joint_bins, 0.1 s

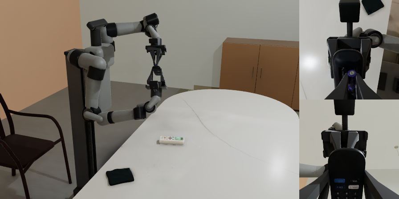R joints 9 15 5 -118 78 16 -84, 401 -136 392, -14 46 88, 98 20 5, 42. L joints -91 27 -52 -106 77 66 -20, 391 -125 423, 17 -54 -82, -98 -21 -6, 9. Camera 918 -1652 822, -32 88 -34, 94 34 0

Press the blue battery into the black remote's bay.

128 128 128 128 128 128 128 80 129 130 128 126 128 127 128 0
